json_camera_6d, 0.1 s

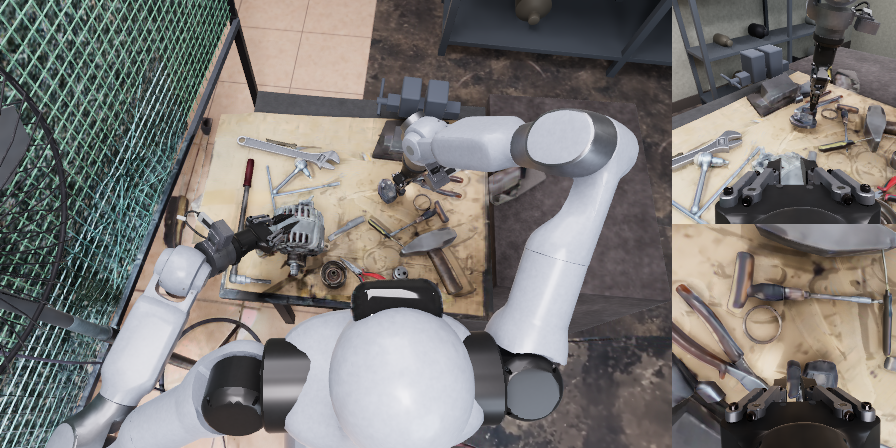R 178 -101 1235, -6 27 96, -83 53 -20, 16. L -100 -10 1067, 67 -34 67, 65 70 -30, 21. Camera 1161, -1 -38 -93
{"right": {"position": [0.178, -0.101, 1.235], "rotation": [0.561, 0.806, -0.191, -0.826, 0.528, -0.195], "gripper": 0.016}, "left": {"position": [-0.100, -0.010, 1.067], "rotation": [0.366, -0.629, -0.685, 0.650, 0.700, -0.295], "gripper": 0.021}}

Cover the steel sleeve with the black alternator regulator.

{"right": {"position": [0.175, -0.110, 1.212], "rotation": [0.561, 0.807, -0.187, -0.826, 0.527, -0.202], "gripper": 0.000}, "left": {"position": [-0.101, -0.011, 1.068], "rotation": [0.366, -0.630, -0.685, 0.650, 0.700, -0.296], "gripper": 0.020}}
